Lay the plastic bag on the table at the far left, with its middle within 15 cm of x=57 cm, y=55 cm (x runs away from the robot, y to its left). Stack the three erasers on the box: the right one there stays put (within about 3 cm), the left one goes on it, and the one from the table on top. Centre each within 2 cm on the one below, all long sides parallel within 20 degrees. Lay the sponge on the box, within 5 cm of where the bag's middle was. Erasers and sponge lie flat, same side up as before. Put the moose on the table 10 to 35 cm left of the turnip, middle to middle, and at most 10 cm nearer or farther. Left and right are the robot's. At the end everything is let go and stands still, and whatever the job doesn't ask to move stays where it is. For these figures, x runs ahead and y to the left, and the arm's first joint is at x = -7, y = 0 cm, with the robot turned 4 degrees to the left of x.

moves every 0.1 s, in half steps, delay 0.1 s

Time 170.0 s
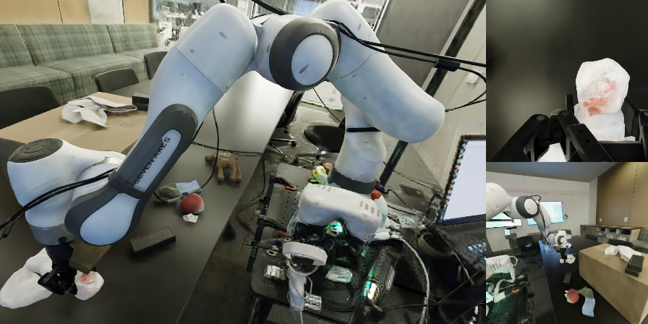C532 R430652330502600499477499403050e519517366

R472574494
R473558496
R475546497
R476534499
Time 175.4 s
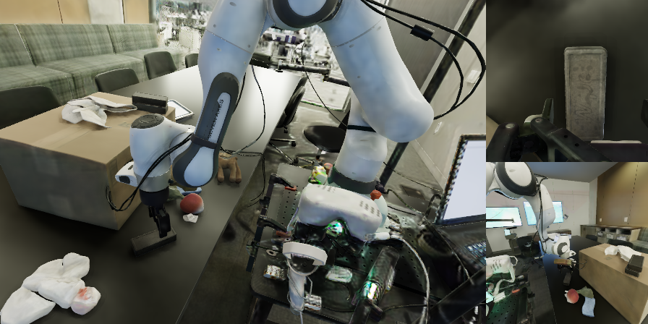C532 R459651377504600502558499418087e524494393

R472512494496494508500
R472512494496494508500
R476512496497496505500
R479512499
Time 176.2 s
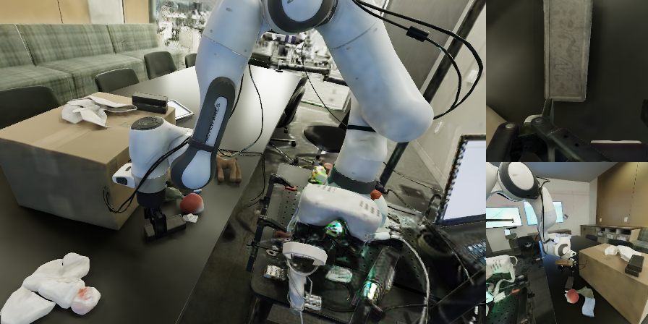C532 R455653376500600500560500420087e523496394

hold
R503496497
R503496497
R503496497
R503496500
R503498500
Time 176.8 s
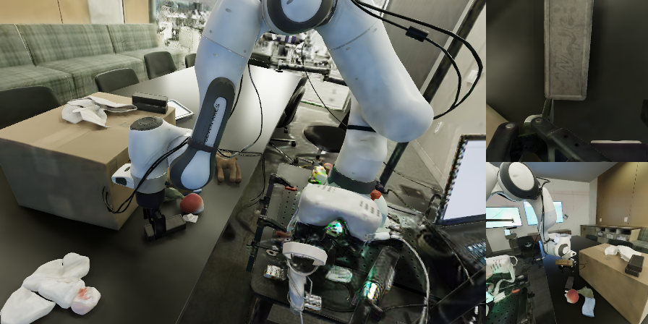C532 R455653376500600500560500420087e523497394

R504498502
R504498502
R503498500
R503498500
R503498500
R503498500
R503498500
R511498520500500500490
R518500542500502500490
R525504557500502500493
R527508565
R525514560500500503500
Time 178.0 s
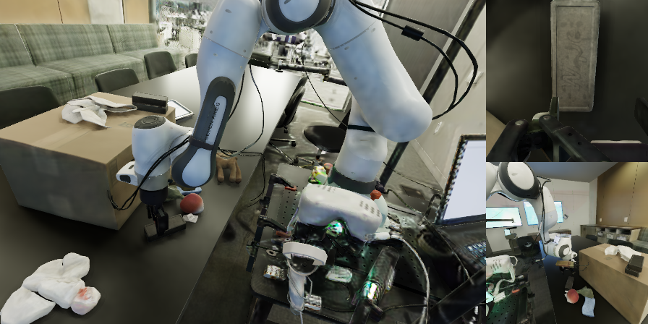C532 R458654382501600500558499419077e523497397

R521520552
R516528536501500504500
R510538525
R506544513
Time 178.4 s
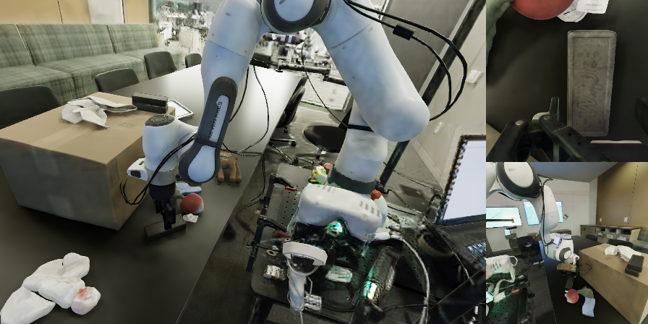C532 R461657389501600499557499418077e523498400

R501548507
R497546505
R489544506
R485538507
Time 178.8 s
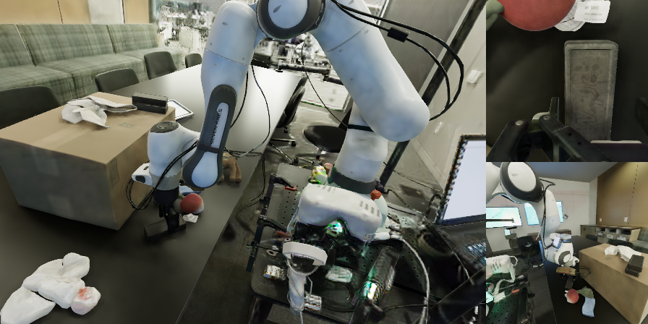C532 R463662389502600498557498418077e521500401

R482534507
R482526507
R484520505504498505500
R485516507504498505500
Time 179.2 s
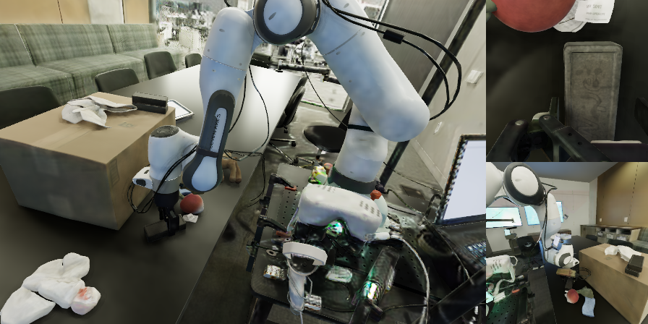C532 R463664389502600498556498417077e520503401

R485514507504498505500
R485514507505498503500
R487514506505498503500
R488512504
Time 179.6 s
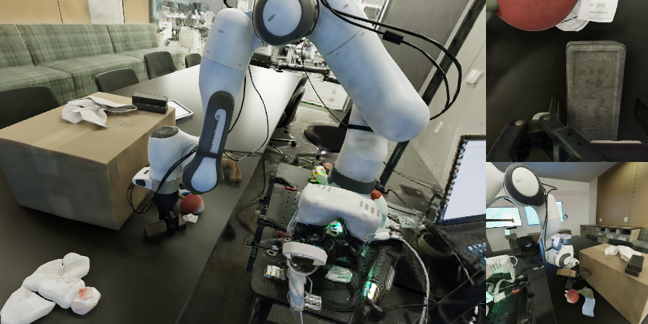C532 R462665389501600499557499418077e520503400

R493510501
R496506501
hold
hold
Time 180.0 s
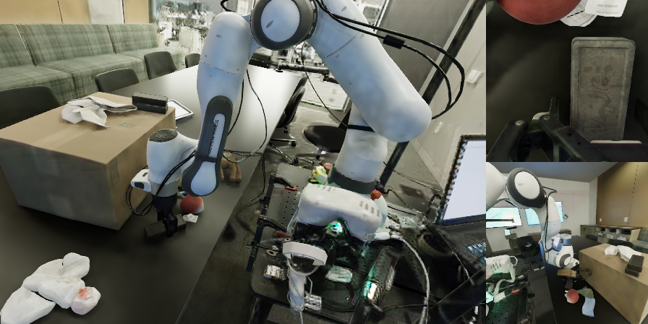C532 R461667389500600500558500418077e519505399

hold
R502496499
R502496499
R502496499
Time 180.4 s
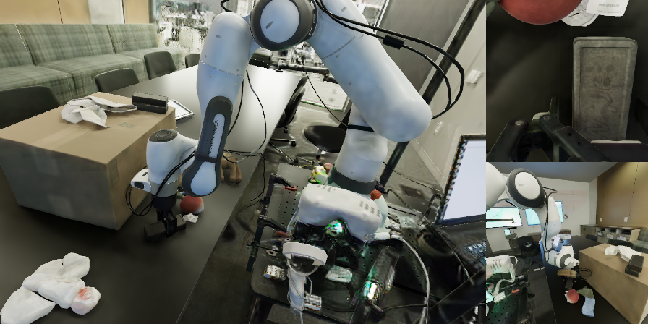C532 R460667390500600501557501418077e519505399

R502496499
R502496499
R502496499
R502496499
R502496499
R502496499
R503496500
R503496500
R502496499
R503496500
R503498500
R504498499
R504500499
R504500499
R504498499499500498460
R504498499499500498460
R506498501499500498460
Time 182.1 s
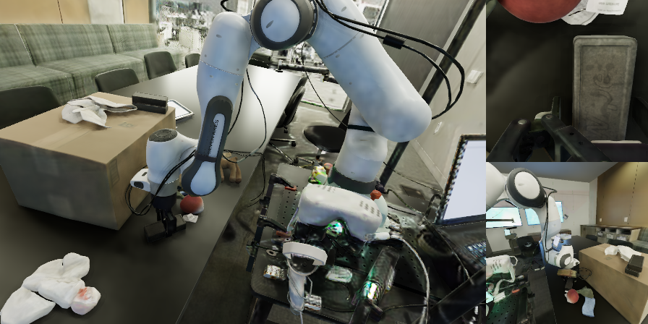C532 R460666389500600500557500418064e519505399

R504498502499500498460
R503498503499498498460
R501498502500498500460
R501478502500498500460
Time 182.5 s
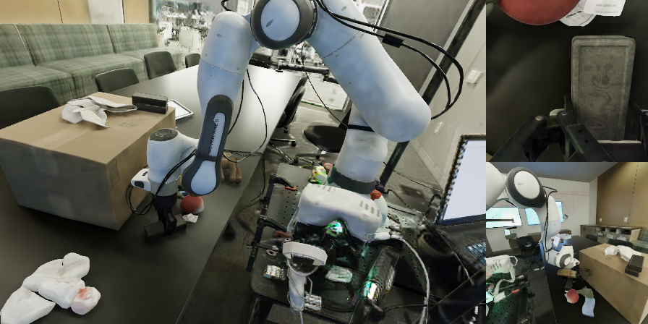C532 R461666390500600500557500418052e519504399

R500458500500498500460
R501422502500502500490
R501394504500504500490
R502362509502510499490
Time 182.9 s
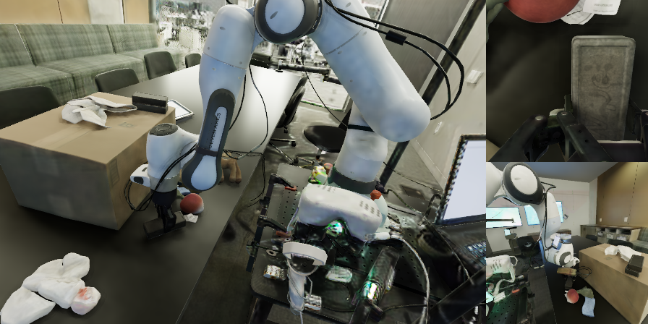C532 R460659389499600500556500417052e523498400

R504340512502514499490
R504324517499518498490
R505316522499522498490
R502318532497522500490
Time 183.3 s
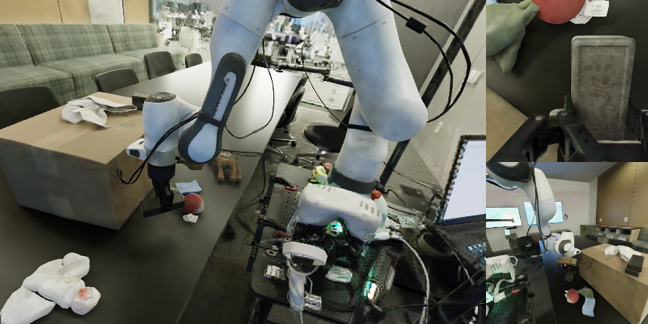C532 R458635392499600501551501414052e534483401

R500322538497522500490
R493330552497520500490
R487336560496518501490
R475348574496518501490
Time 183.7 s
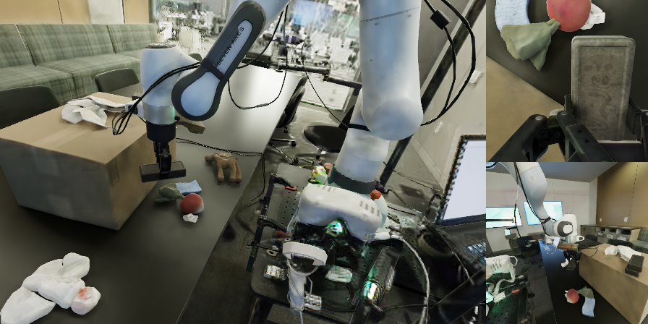C532 R457609401499600502541502409052e548470402

R464358586494518502490
R450376600494518502490
R437390610491516502490
R427412623491516502490
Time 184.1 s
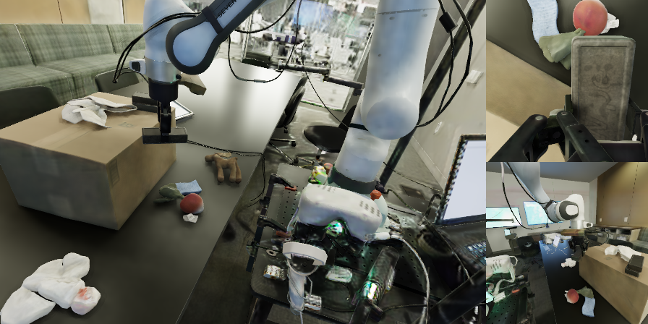C532 R453588418499600503532503405052e557465402

R419428632491516502490
R412450636491516502490
R403468638491516502490
R399488633490516503490
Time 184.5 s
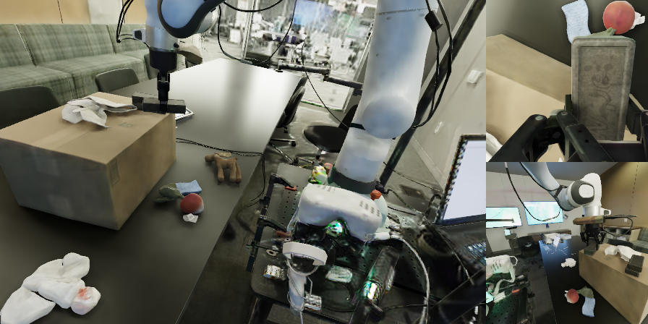C532 R447576440498600504522504403052e556467407

R397500630490514503490
R398508621490512503490
R400512614490512503490
R402514602491510502490
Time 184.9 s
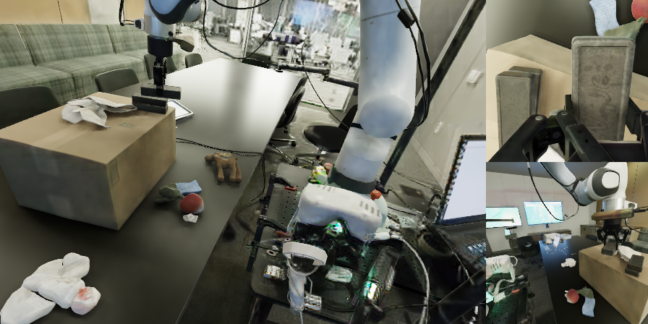C532 R439574460498600503514504401052e548474415

R405516595491508502490
R407520583493506503490
R411522574491504505490
R420532560492502506490
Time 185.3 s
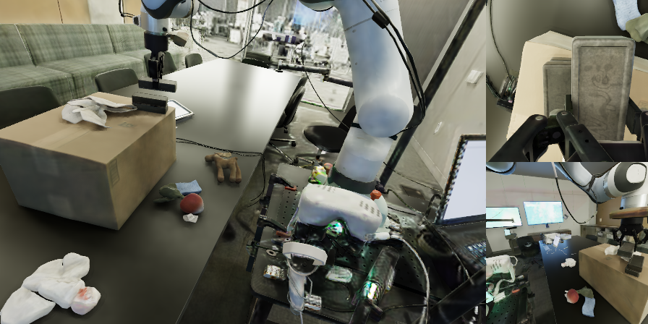C532 R431574475499600503508503400052e540484422

R428542548494500505490
R440550528494498505490
R449554510494496505490
R458546498495496504490
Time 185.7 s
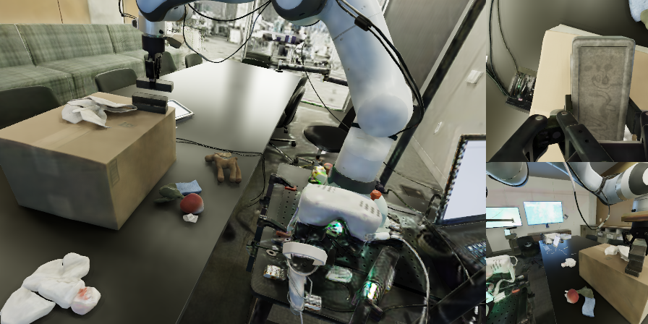C532 R427579482499600502506502400052e535492426

R462538495495496504490
R464526493497496505490
R465518492497496505490
R465514492497496505490
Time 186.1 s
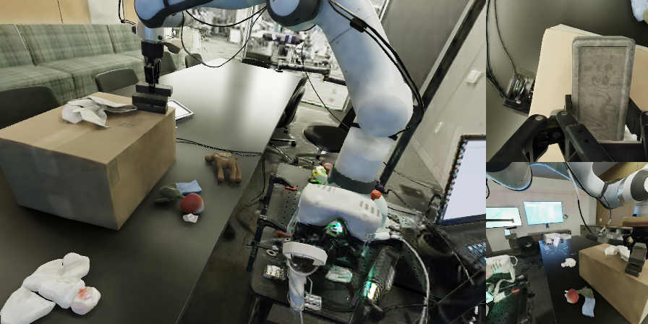C532 R427582482499600501506501400052e533495427

R465514492497496505490
R465514492497496505490
R467516491497496505490
R469514494497496505490
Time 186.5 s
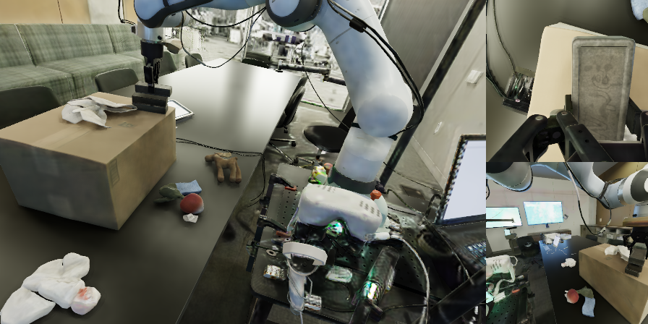C532 R425583481499600500507500400052e532496427

R476506499
R484498503
R491494505
R498492504
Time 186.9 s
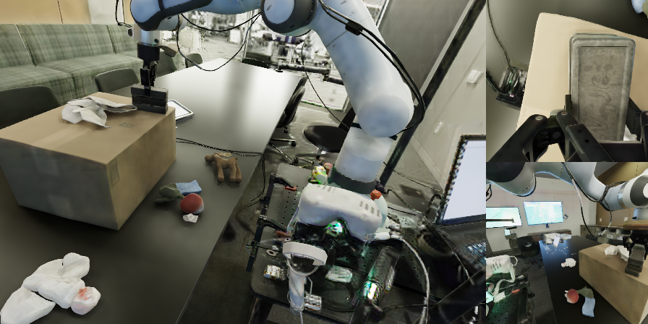C532 R422584480497600499508500400052e531499427

R501494502
R504498499
R504500499
R506502498
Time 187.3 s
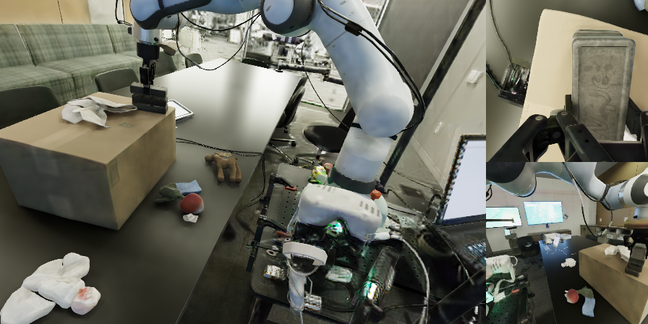C532 R422584481496600500508500400052e531499427

R506502498
R506502498
R506502498
R506502498
R506500498
R504500499
hold
R503496500
R503496500
R502496499
R502496499500500500536
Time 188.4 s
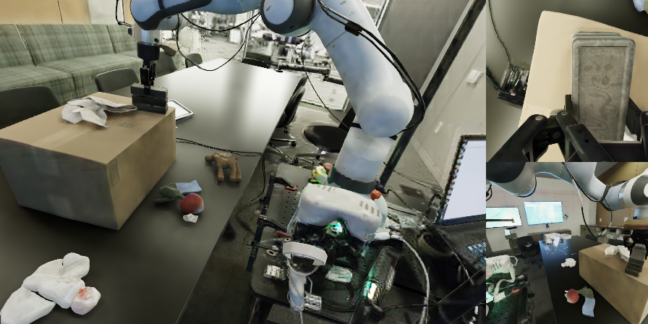C532 R422584481497600499508500400052e531499427

R502496499500500500536
R502496499500500500536
R502498499500500500528
R504474499500502500519
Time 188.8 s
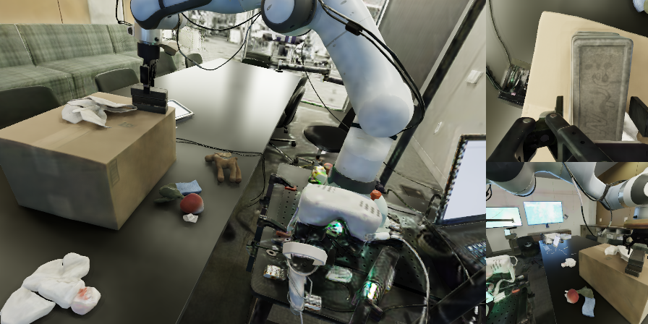C532 R422583481497600499508500400077e531498427

R506448501500504500510
R538428503499514498500
R572418503499522496500
R618448503499532496500
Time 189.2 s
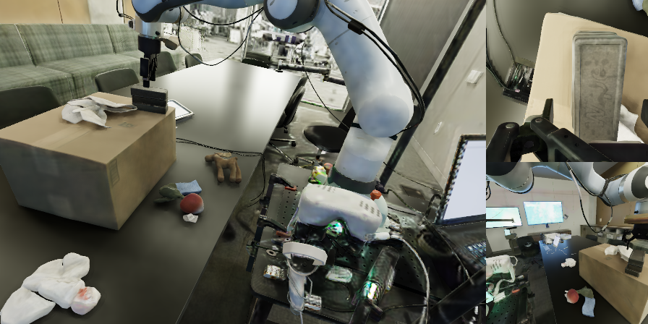C532 R424575482495600500505501400087e535493426

R654480499498538494500
R670526494497540497500
R672556490499542498500
R667582484500542500500
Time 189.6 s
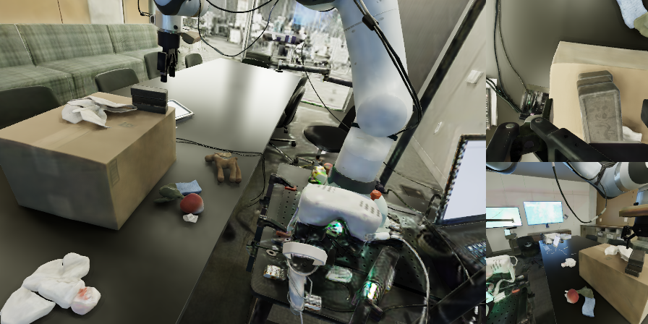C532 R446575485498600500487499401087e545480423

R660592481500542500500
R649598480500542500500
R640600482501542502500
R628602484501542502500
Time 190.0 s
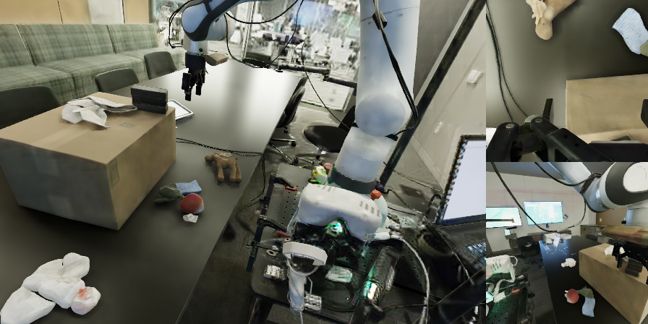C532 R469590484500600499468499405087e554471420

R621604487501540502500
R613606491503540500500
R607608493503540500500
R599610495504540502500
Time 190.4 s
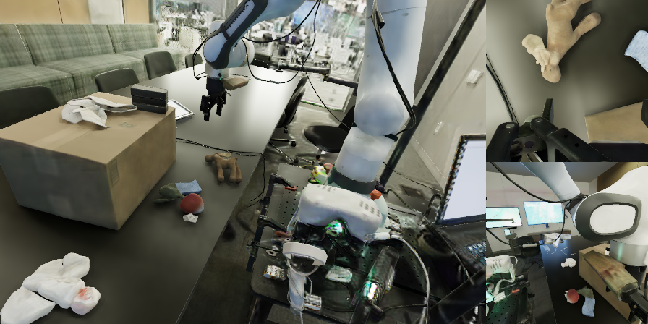C532 R490608483501600499450499414087e558470420

R591612498503540503500
R577612502503536500500
R565610507503532500500
R546598509503526500500
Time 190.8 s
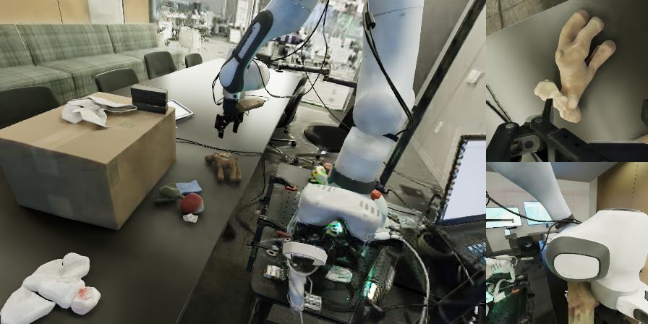C532 R506623481500600499435500424087e557472423

R533590512503522500500
R517576512503516500500
R504564512501510502500
R490544510
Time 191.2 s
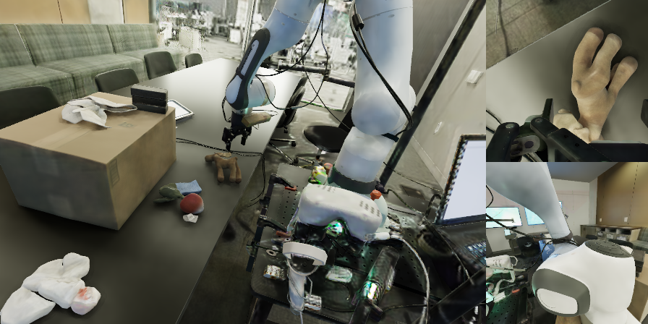C532 R514635481501600499428501430087e554476428

R480528511
R475516510
R472512510
R470510511
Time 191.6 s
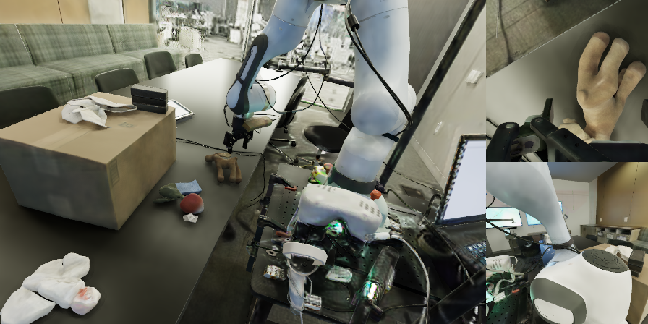C532 R515637481502600499427501431087e553478430

R472510510
R476510512
R483510511
R489510509
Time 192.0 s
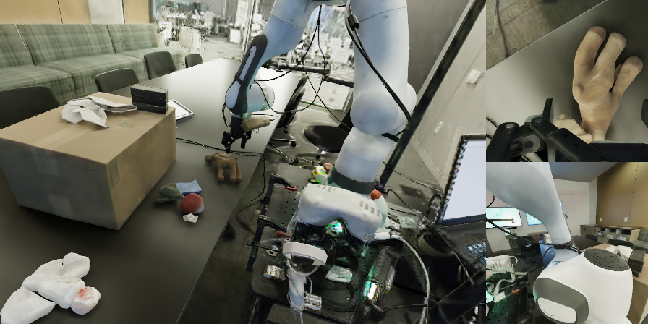C532 R512637482500600500428500431087e552478430

R495506504
hold
hold
R502496499
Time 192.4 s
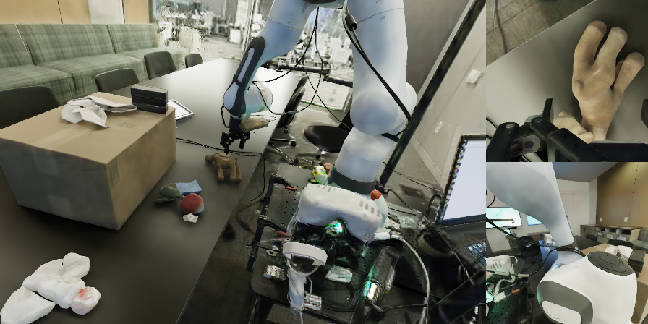C532 R511639482500600499427500431087e551480431

R502496499
R502496499
R502496499
R502496499
R502496499
R502496499
R502496499
R502496499
R502496499
R502496499
R502496499
R502496499
R503498497
R503498497
R505500496
